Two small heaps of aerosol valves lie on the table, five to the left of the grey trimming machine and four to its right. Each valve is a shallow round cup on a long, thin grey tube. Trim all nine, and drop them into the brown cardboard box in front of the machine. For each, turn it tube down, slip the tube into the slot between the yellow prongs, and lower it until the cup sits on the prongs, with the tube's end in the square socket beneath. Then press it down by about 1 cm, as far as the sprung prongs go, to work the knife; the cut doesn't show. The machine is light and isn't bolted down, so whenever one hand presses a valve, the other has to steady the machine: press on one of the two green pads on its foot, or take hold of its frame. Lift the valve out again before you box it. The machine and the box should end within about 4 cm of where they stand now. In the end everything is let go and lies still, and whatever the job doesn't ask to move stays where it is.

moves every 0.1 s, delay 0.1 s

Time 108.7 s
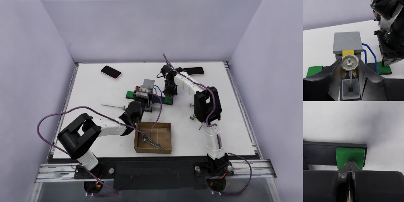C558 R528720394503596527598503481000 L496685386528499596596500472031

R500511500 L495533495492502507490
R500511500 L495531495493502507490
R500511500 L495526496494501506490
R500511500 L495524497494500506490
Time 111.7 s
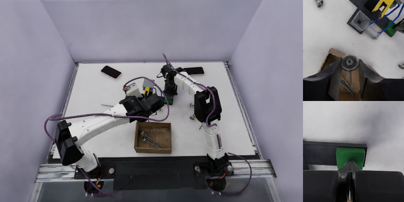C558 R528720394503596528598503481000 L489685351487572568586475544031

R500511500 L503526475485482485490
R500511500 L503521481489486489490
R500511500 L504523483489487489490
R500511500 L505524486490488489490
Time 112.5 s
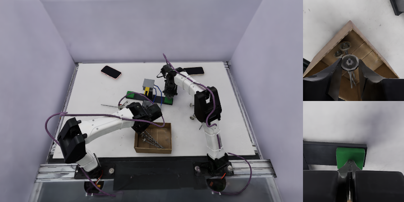C558 R528720394503596528598503481000 L489706335483591539568482571031

R500511500 L511508504500494491490
R500511500 L511504505501495492490
R500511500 L510502506502496493490
R500511500 L509501506502497493490
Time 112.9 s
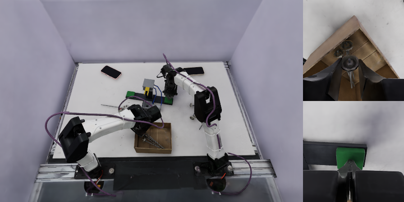C558 R528720394503596528598503481000 L490711334486593533564483575031

R500511500 L509500507502497494490
R500511500 L508500507502497494490
R500511500 L508500507502497494490
R500511500 L507497508503497495490
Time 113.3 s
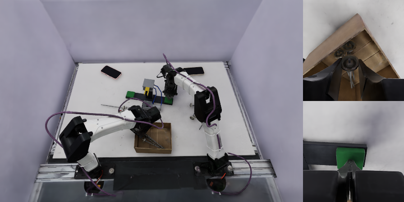C558 R528720394503596528598503481000 L490714333487594531562484577031

R500511500 L507494508504498495490
R500511500 L507492509505499496515
R500511500 L507491510505499496515
R500511500 L506491509505499496515
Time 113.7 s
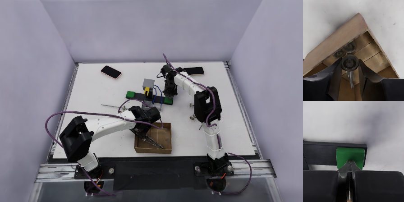C558 R528720394503596528598503481000 L491715332487595529560484578037

R500511500 L506491509505499496500
R500511500 L506491509505499497500
R500511500 L504491508504500497500
R500511500 L503492507504500498500
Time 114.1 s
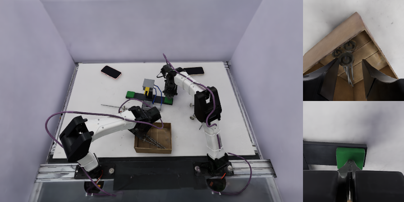C558 R528720394503596528598503481000 L492715333489595530560482578045

R500511500 L502492506503500498500
R500511500 L502492504503500499500
R500511500 L502493503
R500511500 L502494502
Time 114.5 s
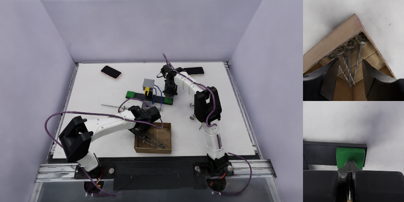C558 R528720394503596528598503481000 L492714334489594532559480578045

R500511500 L501497501
R500511500
R500511500
R500511500
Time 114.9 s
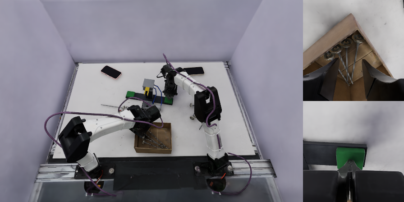C558 R528720394503596528598503481000 L492713335490594533559479578045

R500511500 L501495499499505501500
R500511500 L502490499499510501500
R500511500 L500483502499518502500
R500511500 L496479502498524504500
R500511500 L489479504496528506500
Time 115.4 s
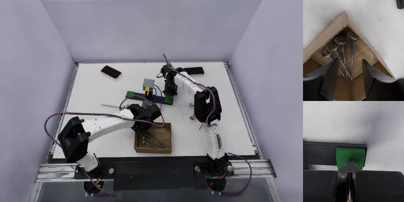C558 R528720394503596528598503481000 L494710336493593536565477572045

R500511500 L485480505495530507500
R500511500 L482486505494531508500
R500511500 L480490505494533508500
R500511500 L480493505494534507500
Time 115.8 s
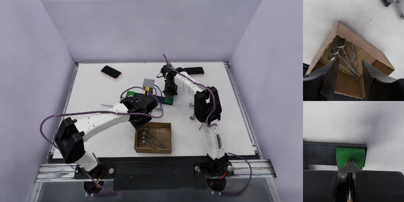C558 R528720394503596528598503481000 L490703341497593537581480556045

R500511500 L481494506494534506500
R500511500 L482495508494535505500
R500511500 L484495509494535505500
R500511500 L484497509495535504500
